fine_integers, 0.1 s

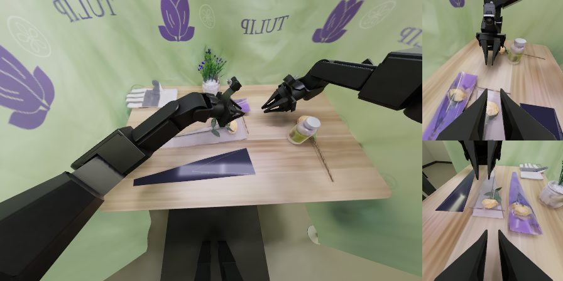R 571 -214 82, -20 85 -49, 97 23 -1, 19. L 520 -93 125, 26 -87 -42, -96 -29 2, 23. Base. Camera 218 19 465, 48 -2 -88, -2 -100 1
57088,-21356,8215,-13607,-17056,-7908,1869,51953,-9280,12527,17856,-13002,11148,2281,0,0,0

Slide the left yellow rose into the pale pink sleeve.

57091,-21352,8212,-13612,-17055,-7908,1830,52083,-9042,12634,17874,-12985,11182,2430,-1,-1,5
